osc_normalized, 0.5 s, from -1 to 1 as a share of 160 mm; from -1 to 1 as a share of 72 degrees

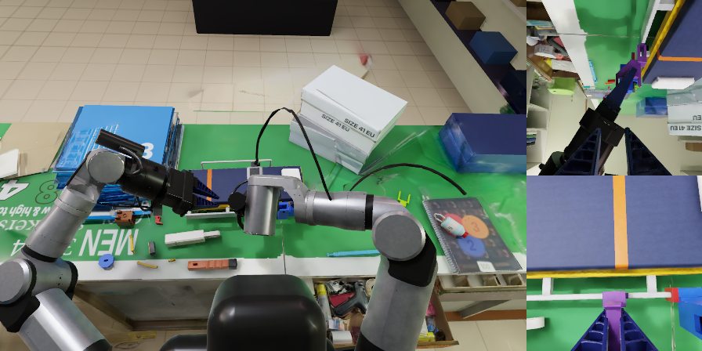R 454 -26 131, 54 4 -84, 4 -100 -2, 12. L 418 82 226, 2 -77 -64, 100 6 -4, 23. Camera -5 -1 922, 59 -6 -81, -4 -100 4

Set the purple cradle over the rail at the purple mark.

[-0.001, -0.001, -0.033, 0.000, 0.000, 0.000, 1.00, 0.000, 0.000, 0.000, 0.000, 0.000, 0.000, 0.57]
